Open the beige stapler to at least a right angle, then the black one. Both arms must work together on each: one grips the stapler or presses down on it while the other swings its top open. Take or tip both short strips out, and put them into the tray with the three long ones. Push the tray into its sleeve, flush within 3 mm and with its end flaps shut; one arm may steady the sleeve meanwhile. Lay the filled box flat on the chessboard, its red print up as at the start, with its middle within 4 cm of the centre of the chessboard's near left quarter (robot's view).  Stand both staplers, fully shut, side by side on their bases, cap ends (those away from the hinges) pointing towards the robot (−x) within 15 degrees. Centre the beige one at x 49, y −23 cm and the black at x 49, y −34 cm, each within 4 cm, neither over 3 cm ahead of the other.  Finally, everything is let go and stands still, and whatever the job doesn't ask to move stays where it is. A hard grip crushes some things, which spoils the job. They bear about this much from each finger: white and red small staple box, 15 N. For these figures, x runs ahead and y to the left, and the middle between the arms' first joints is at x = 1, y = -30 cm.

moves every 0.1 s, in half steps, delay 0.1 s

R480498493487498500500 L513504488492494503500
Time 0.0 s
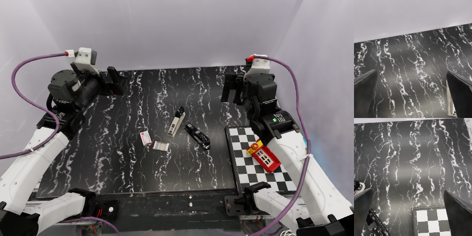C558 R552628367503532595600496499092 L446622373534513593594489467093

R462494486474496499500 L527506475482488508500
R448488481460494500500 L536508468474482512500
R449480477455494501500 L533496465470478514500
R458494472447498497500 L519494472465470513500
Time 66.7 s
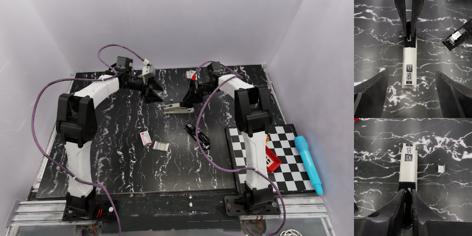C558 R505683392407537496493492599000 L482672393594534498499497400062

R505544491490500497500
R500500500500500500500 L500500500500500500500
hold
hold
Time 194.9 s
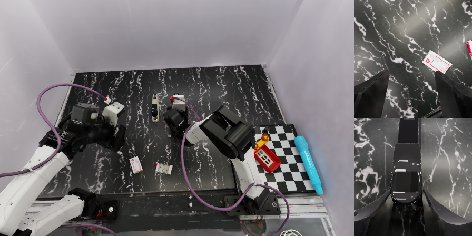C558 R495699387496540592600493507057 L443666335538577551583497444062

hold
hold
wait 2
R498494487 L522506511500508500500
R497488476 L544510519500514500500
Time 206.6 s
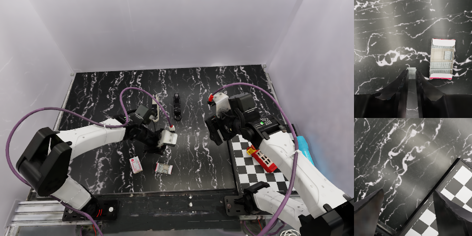C558 R533662340459576551576497565064 L483691329562577484480497402011

L484508460
L488506468500502500500
L490504475
L490502478
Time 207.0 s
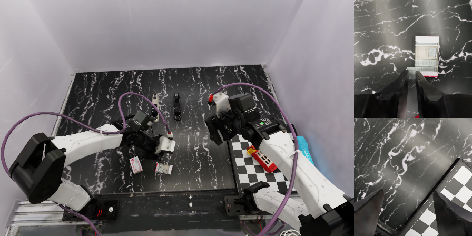C558 R533662340459576551576497565064 L481691324562577482477496403011

L488504477
L488504477
L492504482
L494502489
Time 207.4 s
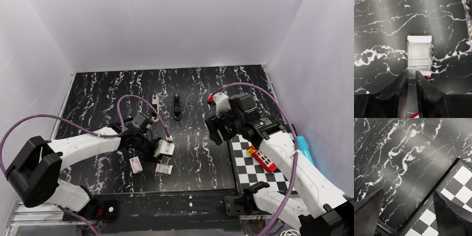C558 R533662340459576551576497565064 L481692321561577482476496403011

L494502495
L494504495
L494504495
L494504495
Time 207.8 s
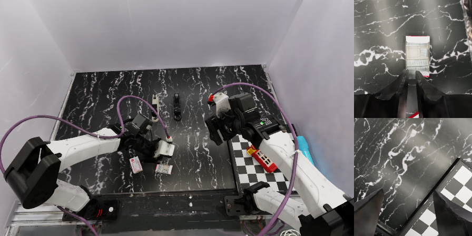C558 R533662340459576551576497565064 L481692321562577482477496403011

L494502495
hold
hold
hold
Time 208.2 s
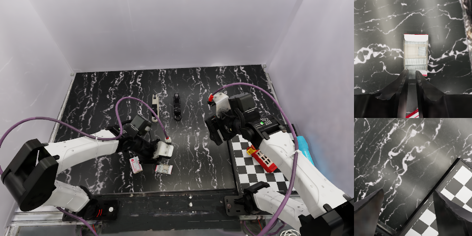C558 R533662340459576551576497565064 L480692321562577483478496403011

hold
hold
L515510497
L528518495
L536524494
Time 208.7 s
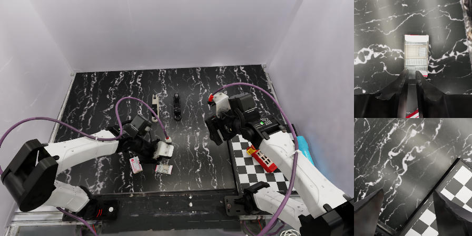C558 R533662340459576551576497565064 L481692320562576483477497403011

L525526498
L516530503
L510528503
L509530502
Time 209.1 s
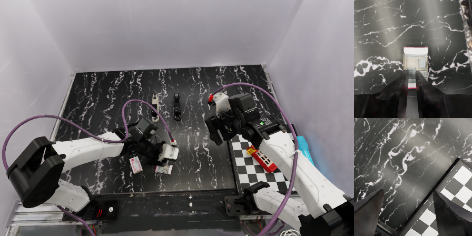C558 R533662340459576551576497565064 L485694319563576484477497403011

L510532501
L509528502
L506528502
L503528503
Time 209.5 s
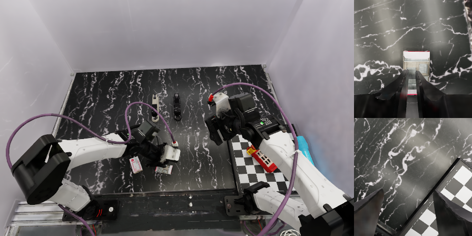C558 R533662340459576551576497565064 L486697319562576483478497403011

L500526503
L500520503
L500516503
L500512503
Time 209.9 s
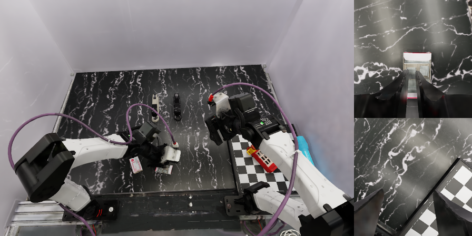C558 R533662340459576551576497565064 L486699319563576484478497403011

L499512502
L497512500
L498512499
L500506500
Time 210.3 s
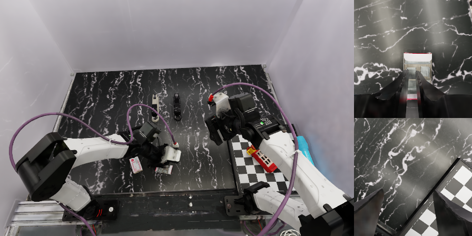C558 R533662340459576551576497565064 L486700319562577483478496403011

hold
hold
hold
hold
L500500500500500500514
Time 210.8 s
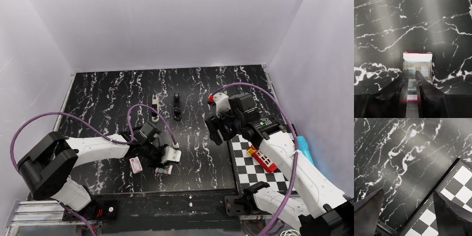C558 R533662340459576551576497565064 L486700319562577483478496403011

L500498500500500500511
L500498500500502500509
hold
hold
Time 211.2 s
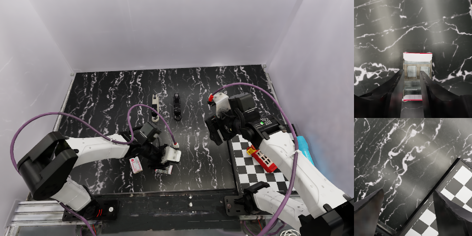C558 R533662340459576551576497565064 L486700319562577483478496403022

hold
L500484500
L500472500
L497446503
L496420507
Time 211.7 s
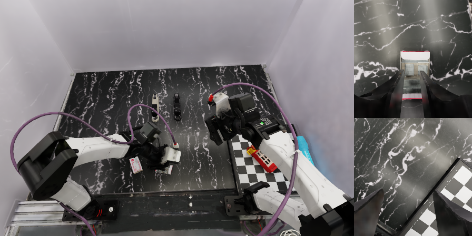C558 R533662340459576551576497565064 L485700319560578481478494403022

R483502496 L470414514504490495500
R465502491502500501500 L440424514504480495500
R454504489 L419446512500474497500
R436510485505506504500 L414464505497470500500
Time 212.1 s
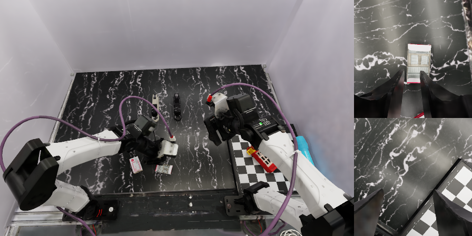C558 R529662339458576550575497566064 L481687322564576490485499401022

R428516486508512507500 L416480496495466503500
R428518488508514507500 L428486491492468503500
R426516491512518508500 L433484495495466503509
R423514497513522509500 L436484501495464503509
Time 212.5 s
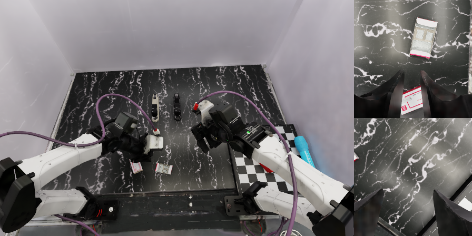C558 R518665334457574552574497567064 L470683323565576499501498400023

R420518497515524510500 L436488501495462503507
R417522495516524512500 L436488501495460503506
R419520499518526513500 L438488502495460503505
R416518499519526514500 L439488500495460503500
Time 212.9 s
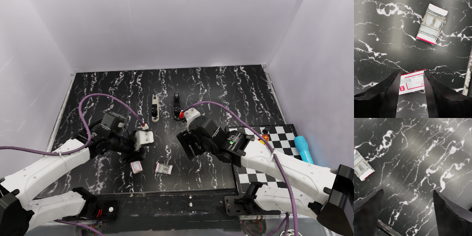C558 R505670330457570557577495564064 L462680324565575511518499402035

R413516499521528515500 L441490502493460502506
R413516499521528515500 L440492499493460502506
R415516498523528517500 L440494499493460502500
R415514498523526517500 L443494499493460502505
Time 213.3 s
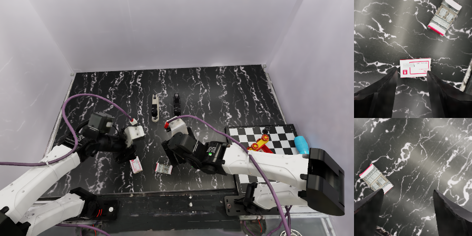C558 R492676327460565564581493558064 L455677326562575523536498407040

R412506498524526518500 L442494500493460502505
R406500498524524521500 L443494499493460502500
R401492499526524522500 L442494500495460503505
R399492498524524524500 L445492500496460502505
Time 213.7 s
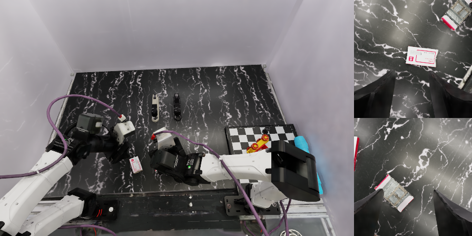C558 R480682324462559572585490552064 L447674326557576533553497415046

R402494495524524521500 L445490503496460502500
R404498492523522520500 L445488503496460502506
R408500490523520517500 L444486504496460502505
R410502488521520515500 L445482506499460502500
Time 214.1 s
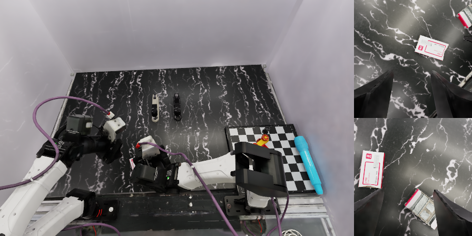C558 R465685321464551578588491546064 L440674327549577541567496426054

R410504488518518513500 L441474510500456500505
R411506487516516512500 L436468513503454500505
R437502491513512506500 L449468514503462500500
R470498495511510502500 L443468514504458501506
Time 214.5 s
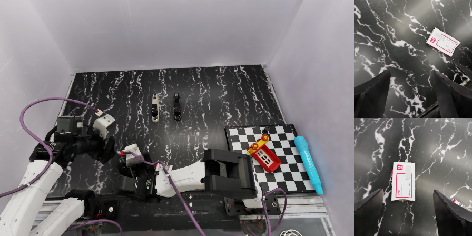C558 R451688318464544582591495542064 L432672328539578549581496442058

R497492500508510499500 L439468513504456501506
R505490504508508499500 L423464516504448501507
R503490503507506498500 L413462518504442501500
R502492501507506498500 L412462517504444501500
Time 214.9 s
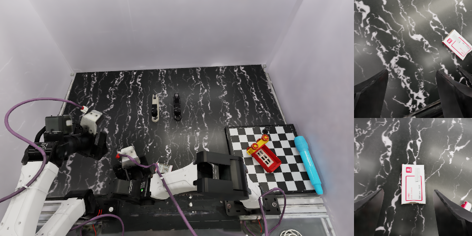C558 R450688318465543583591495541064 L422669329527578557592496462066

R502492501507506498500 L412464517504444501500
R502494501505504497500 L436472510504460501500
R503498500504502495500 L441476513504466501500
R504504498 L447482512503472503500
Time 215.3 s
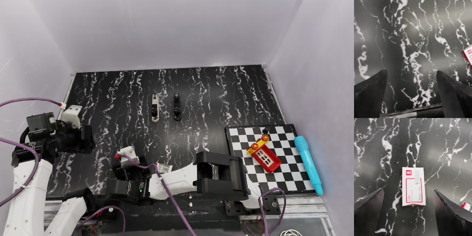C558 R450687318467541585592494539064 L413665331514577562598496483066

R503504500 L441480513503472503500
L444478515505474504500
L460478513506482502500
L467480514507488504500
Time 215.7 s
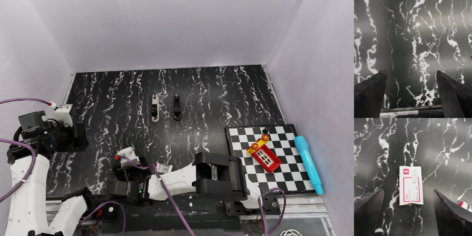C558 R450687318468541585592492538064 L406665331506578562600496495066

L469480515507490504500
L469480515507492504500
L470480516509494505500
L472480518510496503500
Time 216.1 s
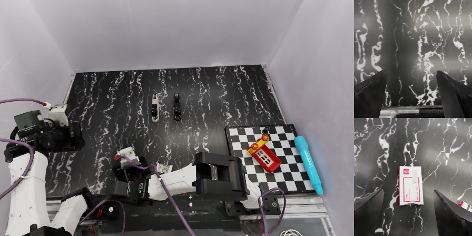C558 R450687318468541585592492538064 L402666331503579561600495501066

L473478519512498505500
L477478520512500505500
L485476521512502505500
L490476521512504505500
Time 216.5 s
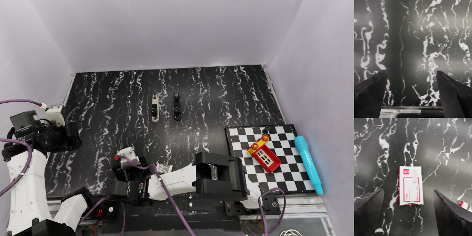C558 R450687318468541585592492538064 L400666331502579561600495504066

L491474519512504505500
L493474518512504505500
L493476518512504505500
L493478515510502503500
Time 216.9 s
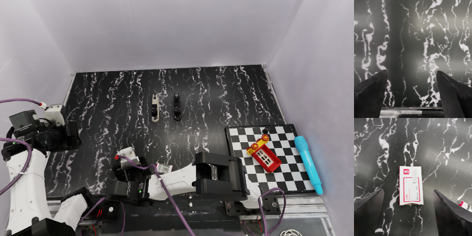C558 R450687318468541585592492538064 L399665332502578562600496503066

L497486510506502502500
L499494504
hold
hold
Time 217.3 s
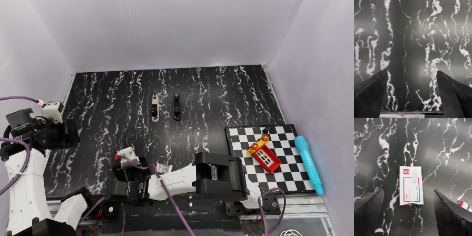C558 R450687318468541585592492538064 L399663334501576565600497502066

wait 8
R502516504499498502500
R503532508500494500500
R505542512500494500500
R512548510501494496500
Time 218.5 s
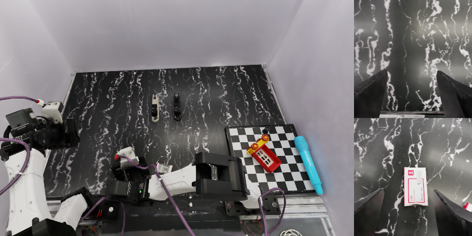C558 R449688318465541584591496540064 L399663334501576565600497501066

R514548512501494493500
R512544513501496493500
R515542513501496493500
R515542513501498493500
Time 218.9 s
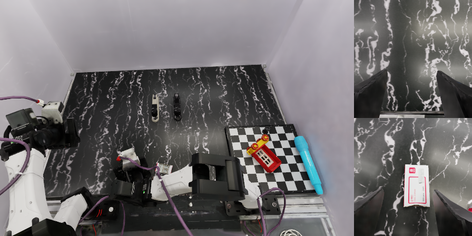C558 R449692318462540583590497543064 L399663334501576565600497501066

R518538510502498491500
R518538510502498491500
R519540509502498491500
R519538509501500490500
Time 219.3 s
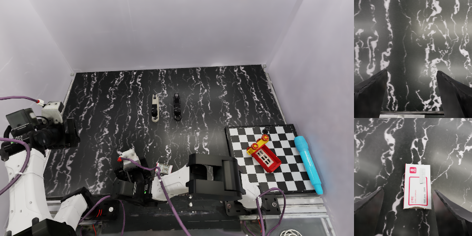C558 R448694319461540583590497544064 L399663334501576565600497501066

R519534509501500490500
R519528509501500490500
R519522509499500492500
R519522509499502492500
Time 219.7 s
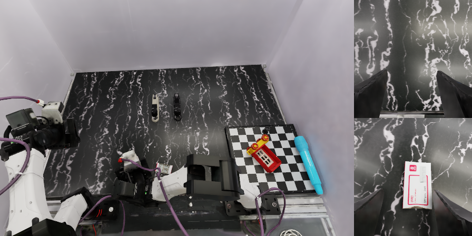C558 R448696319461540583590496544064 L399663334501576565600497501066

R521522510499502492500
R519520509501502493500
R517518504501500493500
R510512501
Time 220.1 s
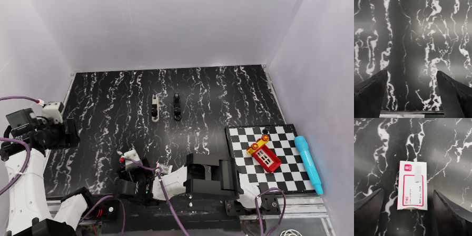C558 R451698320463541583590494543064 L399663334501576565600497501066

hold
R496496499
R496496499
R496496499
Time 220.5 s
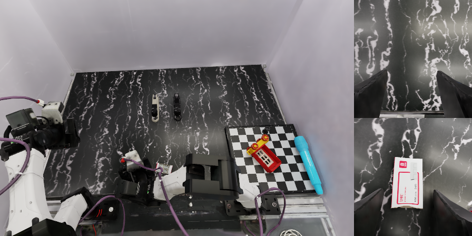C558 R451699320463541583590493544064 L399663334501576565600497501066

R497496500
R497498500
R498498499
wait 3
R498498499500500500495
R498498499500500500495
R498498499500500500492
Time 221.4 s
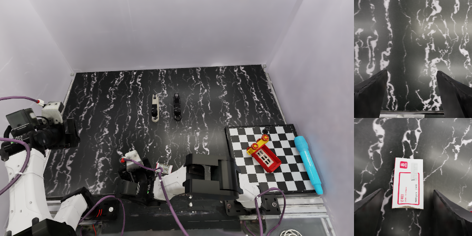C558 R451699320463541583590493544060 L399663333501576565600497501066

R498498499500500500492
R498498499500500500492
R497498500500500500492
R497498500500500500492
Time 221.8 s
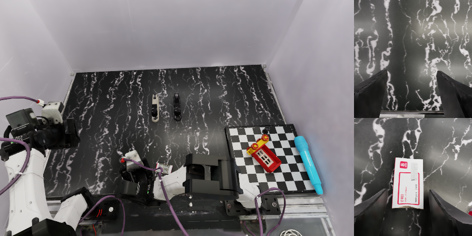C558 R451699320463541583590493544051 L399663333501576565600497502066

R499498502500500500492
R498498499500500500492
R498498499500500500492
R498498499500500500492
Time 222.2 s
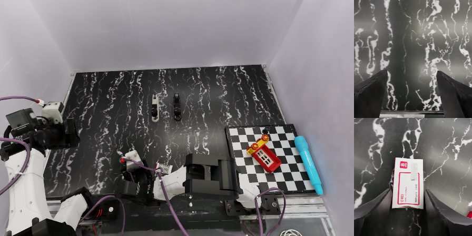C558 R451699320463541583590493544041 L399663333501576565600497502066

R499498502500500500492
R499498502500500500495
R500500500500500500495
R500500500500500500506
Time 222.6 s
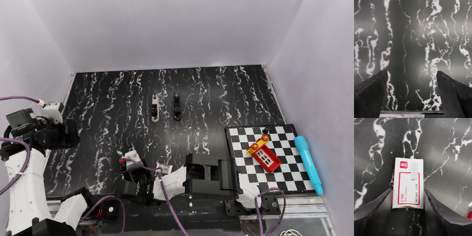C558 R451699320463541583590493544040 L399663333501576564600497502066

hold
R500486500
R500474500
R514460502500498500500
R529446506500496503500
R555444510500484503500
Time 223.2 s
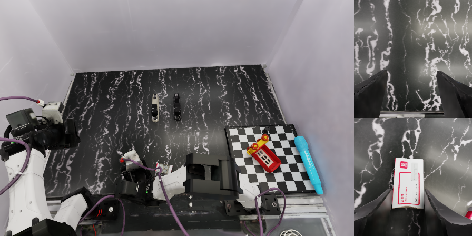C558 R451697320463542583589492544040 L399663333501576564600497502066

R581454517500472503500
R574470519500472503500
R565478516500462506500
R552476510502454510500
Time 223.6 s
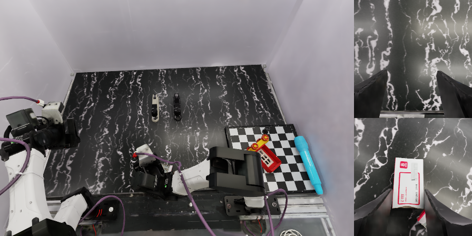C558 R465693322456544578584490553040 L399663333501576564600497502066

R560478507501444511500
R559472508502442513500
R550466506503438515500
R544468501504434514500
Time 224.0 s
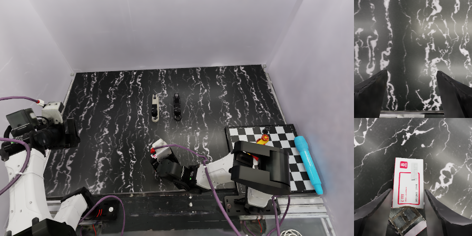C558 R479694325441547566571492570040 L399663333501576564600497502066

R546474495504430514500
R549478492505430512500
R551482486504428511500
R551484481505426510500
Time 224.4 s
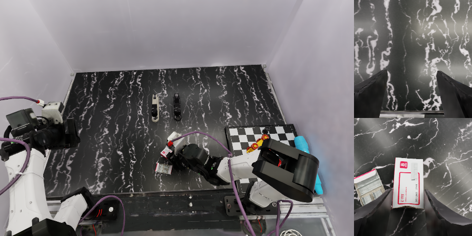C558 R492692329427546550554495584040 L399663333501576564600497502066

R554486478505422510500
R560496470503420508500
R570508465502420504500
R573512458499420504500
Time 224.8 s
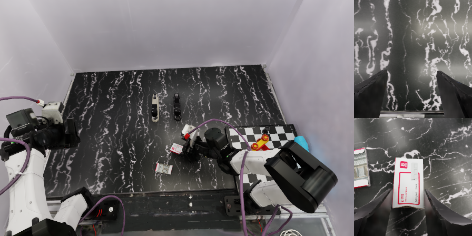C558 R504691333416544531532496595040 L399663333501576564600497502066

R545504454500434506500
R535498459502442510500
R532504456499450510500
R540508463495456509500
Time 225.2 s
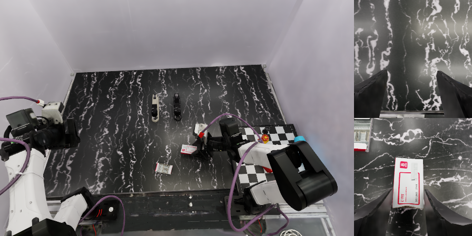C558 R513692331411544511509495599040 L399663333501576564600497502066

R530504471497468510500
R516506466497474510500
R506512463497478510500
R503512469497484510500
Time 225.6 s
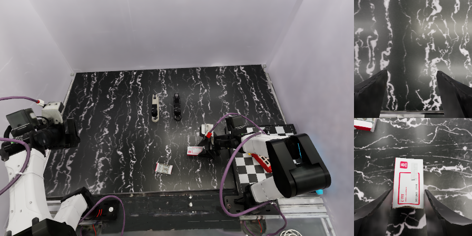C558 R519694330411545502500495600040 L399663333501576564600497502066

R500510479497488510500
R496504483498492511500
R493504483498492511500
R492504485498494511500
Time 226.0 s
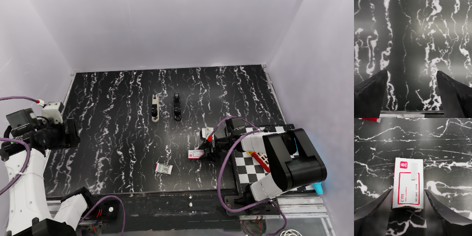C558 R520697329411545500498496600040 L399663333501576564600497502066

R492506485500494513500
R492508485500494513500
R492504482497494513500
R494504479495494512500
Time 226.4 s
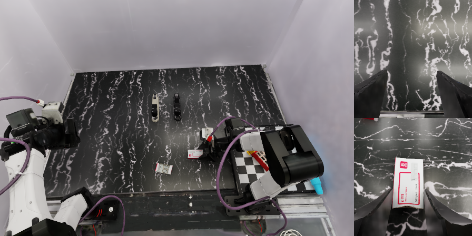C558 R520698331410544500497494600040 L399663333501576564600497502066

R497502476495496509500
R497502476495496509500
R498502475493496508500
R498502477493496508500
